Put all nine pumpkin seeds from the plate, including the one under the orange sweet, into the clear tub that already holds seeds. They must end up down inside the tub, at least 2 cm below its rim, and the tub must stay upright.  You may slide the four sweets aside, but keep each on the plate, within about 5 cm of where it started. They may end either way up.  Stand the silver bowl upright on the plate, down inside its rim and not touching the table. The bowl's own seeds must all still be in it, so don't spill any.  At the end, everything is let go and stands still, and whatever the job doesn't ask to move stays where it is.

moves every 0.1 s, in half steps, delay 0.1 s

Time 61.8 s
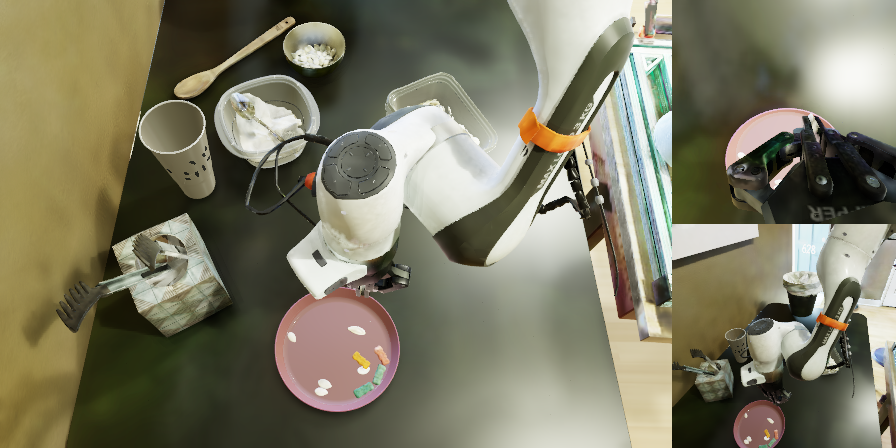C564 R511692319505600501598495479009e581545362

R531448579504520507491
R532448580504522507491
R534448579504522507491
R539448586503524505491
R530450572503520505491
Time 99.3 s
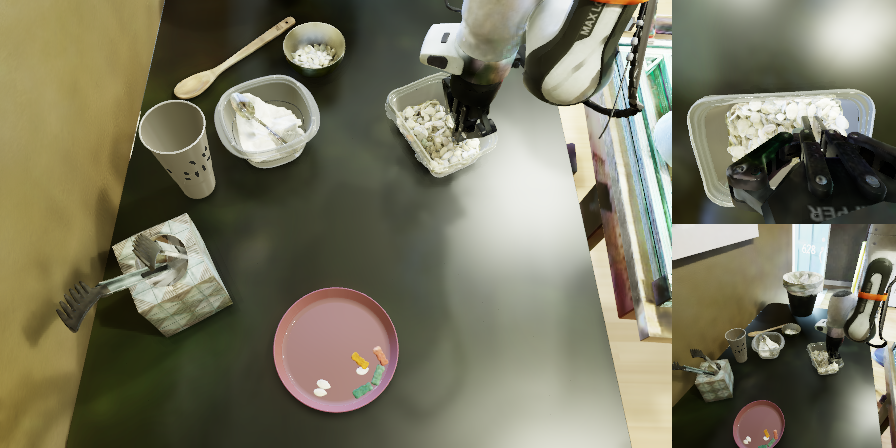C564 R554697389503600500541499409010e596530382

R474490512501494506490
R473488510501494506490
R473488510501496506490
R478490510
R488492507
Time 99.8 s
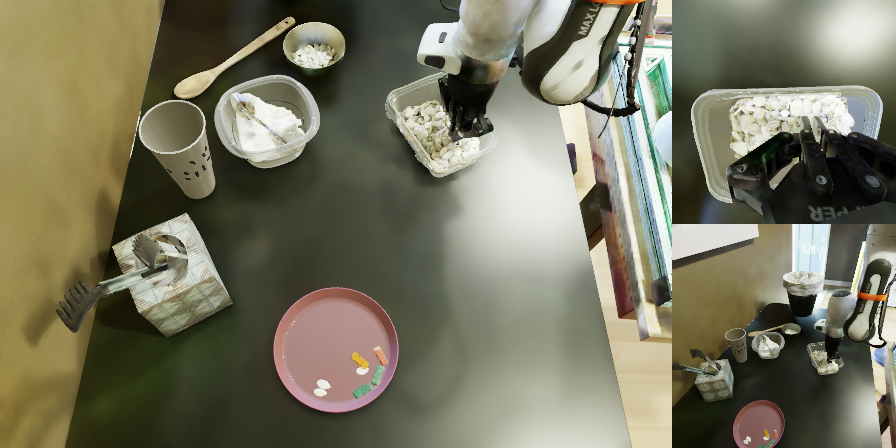C564 R552696391501600500543500410010e596530383

R494494501
R499496498
R502496495
R502496495
R502496495
R502496495
R503496496
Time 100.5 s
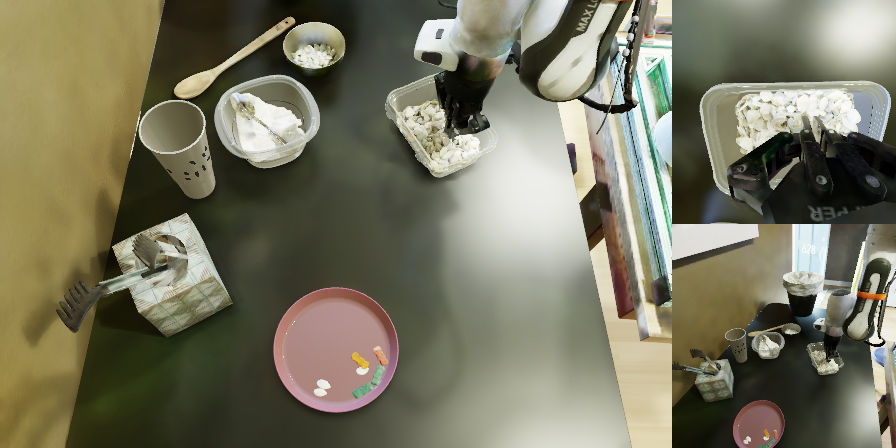C564 R551696391500600500544500410010e596530383

R502496499
R502496499
R504498498
R504498498
R506498499
R504500500
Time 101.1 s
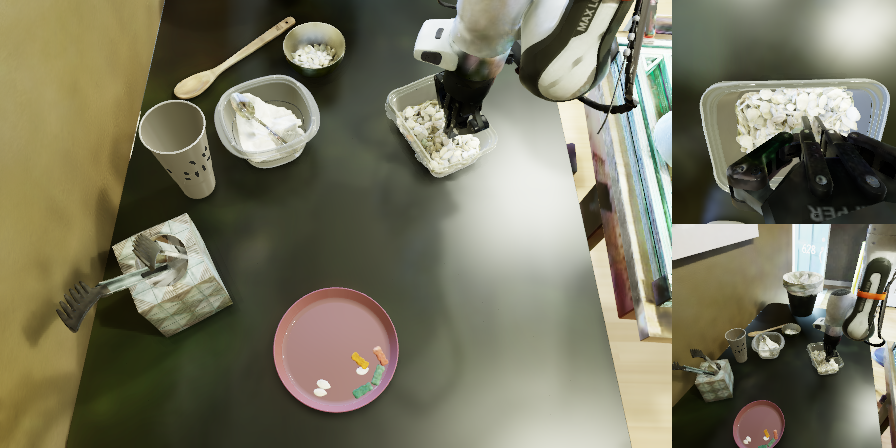C564 R550695391500600500543500410010e596530383

R504500500
hold
R500500500499500498522
R500498500500500500522
R496452493499492498522
